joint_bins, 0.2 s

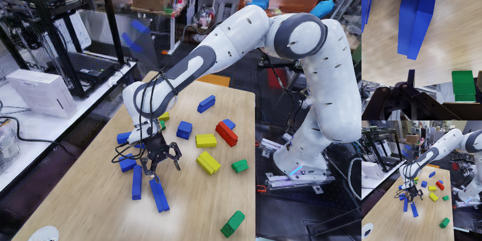R joints -17 40 30 -98 19 106 -133, 527 222 94, -50 50 -71, -72 -69 1, 83. Camera 467 513 693, 7 -69 -72, -98 -16 5

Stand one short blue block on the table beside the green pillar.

133 135 123 145 120 127 133 242
